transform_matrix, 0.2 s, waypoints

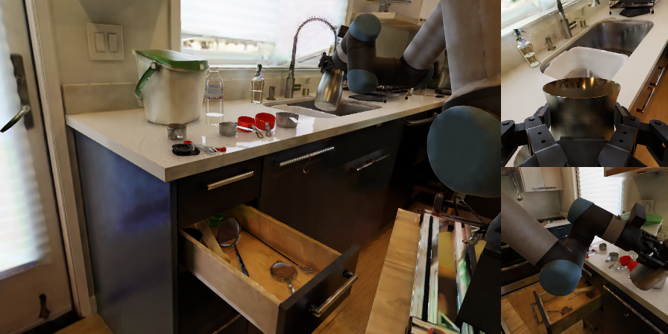R 649 -406 203, 61 -62 -48, -77 -60 -21, 68. Camera 43 643 280, 64 -69 -35, -71 -70 7
matrix: 0.160 -0.774 0.613 0.649 -0.501 -0.599 -0.625 -0.406 0.851 -0.207 -0.483 0.203; gripper: 0.068

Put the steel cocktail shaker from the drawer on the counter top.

matrix: 0.111 -0.661 0.742 0.718 -0.306 -0.733 -0.608 -0.432 0.946 -0.159 -0.284 0.190; gripper: 0.028
